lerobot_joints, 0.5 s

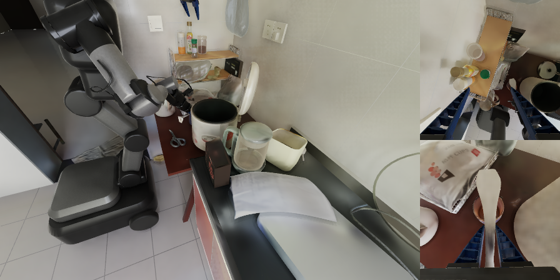R joints -30 -35 62 -104 173 -58 137, 357 -26 106, 49 29 -82, 50 -87 0, 24. L joints 25 166 38 -71 -42 -75 -130, 486 243 591, 32 18 -93, 32 -94 -8, 89. Camera 134 -930 695, 29 69 -66, 93 -36 2
{"right_j1.pos": -30.1, "right_j2.pos": -34.5, "right_j3.pos": 61.8, "right_j4.pos": -104.5, "right_j5.pos": 172.7, "right_j6.pos": -57.9, "right_j7.pos": 137.2, "right_grip.pos": 24, "left_j1.pos": 25.3, "left_j2.pos": 166.0, "left_j3.pos": 38.2, "left_j4.pos": -70.7, "left_j5.pos": -42.4, "left_j6.pos": -74.8, "left_j7.pos": -130.1, "left_grip.pos": 88}

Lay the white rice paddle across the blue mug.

{"right_j1.pos": -26.7, "right_j2.pos": -31.7, "right_j3.pos": 59.8, "right_j4.pos": -99.5, "right_j5.pos": 174.5, "right_j6.pos": -54.3, "right_j7.pos": 133.8, "right_grip.pos": 51, "left_j1.pos": 25.3, "left_j2.pos": 166.0, "left_j3.pos": 38.2, "left_j4.pos": -70.7, "left_j5.pos": -42.4, "left_j6.pos": -74.8, "left_j7.pos": -130.1, "left_grip.pos": 89}
